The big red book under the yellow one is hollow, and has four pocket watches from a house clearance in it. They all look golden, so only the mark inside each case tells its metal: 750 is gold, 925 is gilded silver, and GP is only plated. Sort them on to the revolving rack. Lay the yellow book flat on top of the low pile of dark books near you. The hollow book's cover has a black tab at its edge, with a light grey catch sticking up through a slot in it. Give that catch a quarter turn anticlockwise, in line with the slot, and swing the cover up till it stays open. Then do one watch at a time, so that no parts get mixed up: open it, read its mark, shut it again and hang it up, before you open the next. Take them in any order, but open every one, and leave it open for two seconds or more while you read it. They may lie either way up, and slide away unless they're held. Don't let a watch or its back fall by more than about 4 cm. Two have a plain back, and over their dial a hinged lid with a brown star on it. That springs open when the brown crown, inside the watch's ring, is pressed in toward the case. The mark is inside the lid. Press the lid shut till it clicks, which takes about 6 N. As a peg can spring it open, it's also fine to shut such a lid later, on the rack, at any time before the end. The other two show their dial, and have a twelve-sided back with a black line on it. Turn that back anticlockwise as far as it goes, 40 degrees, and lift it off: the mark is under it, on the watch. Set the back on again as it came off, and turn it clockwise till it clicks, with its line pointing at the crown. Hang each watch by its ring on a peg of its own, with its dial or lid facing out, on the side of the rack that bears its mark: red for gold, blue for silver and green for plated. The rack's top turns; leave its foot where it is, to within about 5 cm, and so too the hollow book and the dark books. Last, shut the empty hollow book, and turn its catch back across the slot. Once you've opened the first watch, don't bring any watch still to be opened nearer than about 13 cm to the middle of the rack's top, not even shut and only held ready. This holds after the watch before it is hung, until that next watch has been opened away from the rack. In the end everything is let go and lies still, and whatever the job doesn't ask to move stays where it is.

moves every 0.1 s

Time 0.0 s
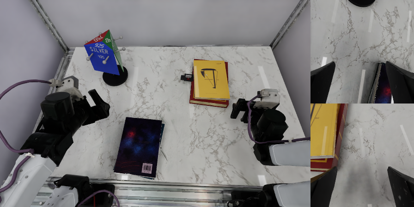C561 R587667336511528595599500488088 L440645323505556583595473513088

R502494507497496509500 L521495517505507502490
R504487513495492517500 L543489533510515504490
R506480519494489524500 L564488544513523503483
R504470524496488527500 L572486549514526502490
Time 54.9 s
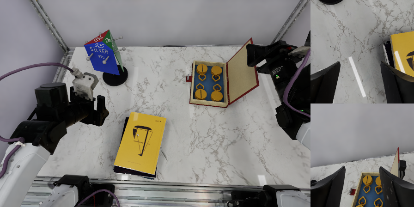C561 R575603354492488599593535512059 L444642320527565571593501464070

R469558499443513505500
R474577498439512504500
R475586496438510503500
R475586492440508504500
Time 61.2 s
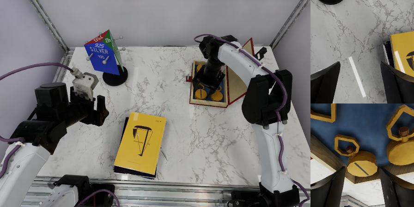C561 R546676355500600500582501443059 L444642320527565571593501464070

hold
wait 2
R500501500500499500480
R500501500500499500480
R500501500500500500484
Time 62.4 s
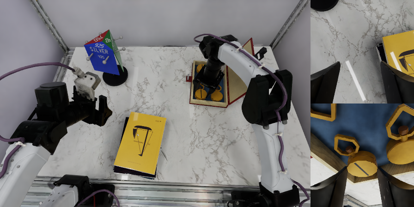C561 R545674355500600501582501443051 L450640320540560569588496453070

R500468497498500500490 L570492494514542479500
R497469497503501502490 L569492492515543479505
R495473496506502503490 L568491492516543478505
R491468488512502506490 L568490490516542477506
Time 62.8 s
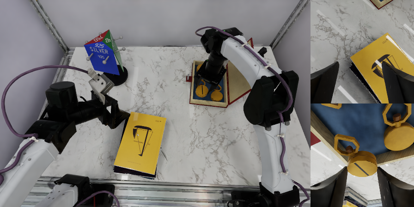C561 R545667353499600502583502444051 L470638319574541553562487423075

R486453487521501510490 L567489488515542476500
R482450489528491518490 L566484489517542476500
R479451494533481526490 L564480491520542475500
R474464497534473529490 L561481490519541476500
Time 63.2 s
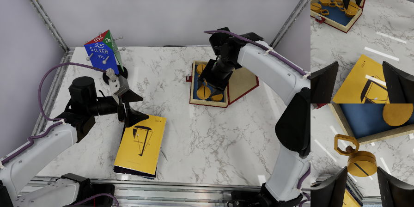C561 R543653343486597522586523454051 L490637318596518522524487404077

R471477497534469529490 L558483488519541477500
R468482496534467529490 L550482492516526484500
R467478496535466530490 L544477499514512489500
R466470496537465531490 L527474501512503493500
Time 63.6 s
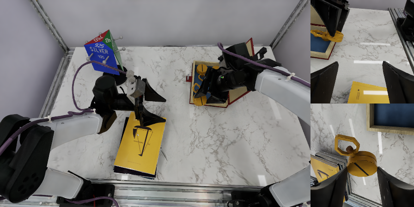C561 R537652335457583536585550487051 L506636315600503495495495400077

R465464495539465531490 L513479505509498495500
R465462492539464531490 L502492507503496498500
R465462488539464531490 L499498506500496499500
R467462486539463531490 L499499506499496500500
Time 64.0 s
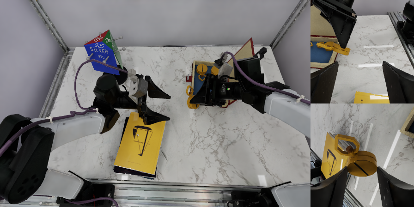C561 R530647329428557539568568527051 L508632315600500494494501400077

R469461482539463531490 L499499505499496500500
R468460477537462532490 L499500505499497500500
R467458471536461532490 L499500503
R469458472538462530490 L499500502
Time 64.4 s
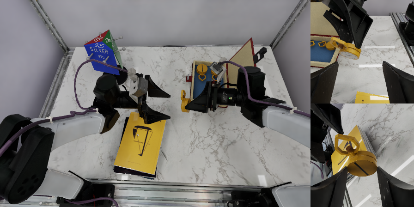C561 R522640322407525527537569563051 L508632316600500496496500400077

R473463475539464528490
R481475481529472521490
R490483486519481513490
R497487490512488508490
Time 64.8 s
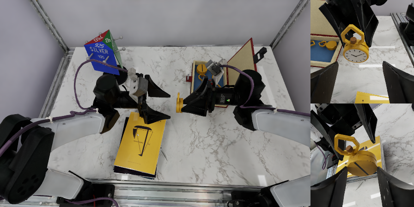C561 R517634319401503510510554583051 L508632316600500497497500400077

R499492493507492504490
R499497495503494503490
R500501496501495501490
R500502497500496501490
